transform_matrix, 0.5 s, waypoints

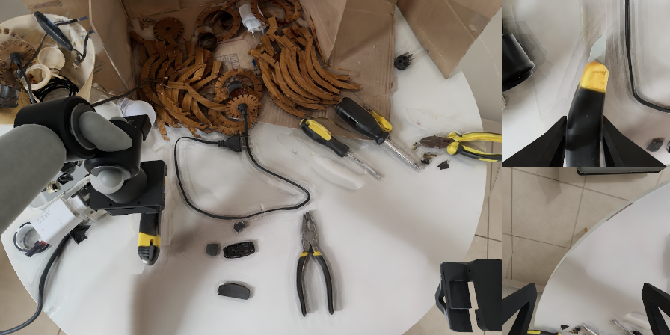R 310 -185 135, 0 0 -100, 2 100 0, 89. L 458 244 34, -1 -12 -99, 4 -99 12, 28. Camera 280 79 603, 39 1 -92, 1 -100 -1
right matrix: -1.000 0.024 0.005 0.310 0.024 1.000 -0.003 -0.185 -0.005 -0.003 -1.000 0.135; gripper: 0.089
left matrix: 0.999 0.037 -0.012 0.458 0.035 -0.992 -0.120 0.244 -0.017 0.120 -0.993 0.034; gripper: 0.028

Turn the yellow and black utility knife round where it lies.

left matrix: 0.999 0.035 -0.004 0.460 0.034 -0.992 -0.118 0.243 -0.008 0.118 -0.993 0.022; gripper: 0.000
